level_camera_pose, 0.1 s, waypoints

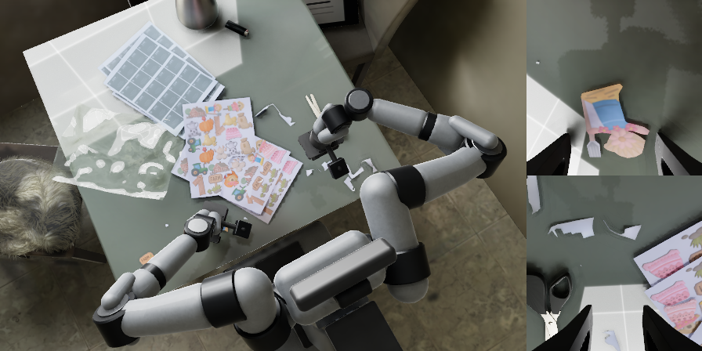R 147 1260 380, -1 100 -4, -89 -3 -46, 32. L -138 1379 191, 1 100 0, -25 0 -97, 53. Camera 1391, 0 97 24, 100 0 0
R537815345499600496411497454032 L465845298501600500475500403053

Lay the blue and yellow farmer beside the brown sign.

R537815345499600496411498454031 L465845298500600500474500403027
